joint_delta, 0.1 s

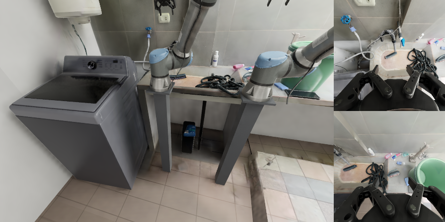R joints -72 -53 -113 -77 82 14, 369 -347 509, 46 1 -89, 2 -100 0, 88. L joints -50 -57 -112 -83 73 38, 382 332 482, 41 -5 -91, -4 -100 4, 88. Camera -786 19 540, 75 23 -62, 26 -97 -4

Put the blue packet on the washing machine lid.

L405443467521559447500
